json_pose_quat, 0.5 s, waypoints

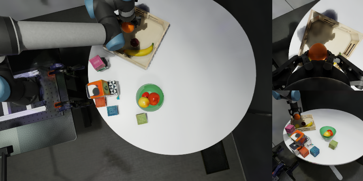R 617 220 117, 0 0 -100, 95 -31 0, 64. Camera 562 -201 990, 2 8 -100, 97 -22 0
{"arm": {"position": [0.617, 0.220, 0.117], "rotation": [0.000, 0.810, 0.586, 0.000], "gripper": 0.064}}

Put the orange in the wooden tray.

{"arm": {"position": [0.618, 0.219, 0.085], "rotation": [0.001, 0.810, 0.586, 0.000], "gripper": 0.024}}
